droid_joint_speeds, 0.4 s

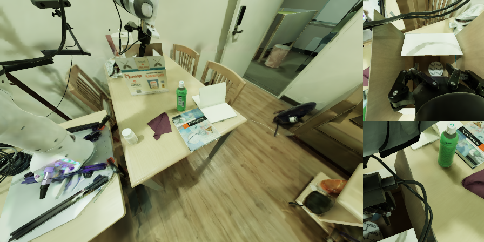R joints 16 32 19 -85 11 99 52, 495 393 219, -41 15 -90, 35 94 -1, 88. Camera 342 -425 517, 32 53 -78, 86 -51 1

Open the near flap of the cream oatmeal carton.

[0.02, -0.07, 0.04, -0.29, 0.06, 0.21, 0.00, 0.00]
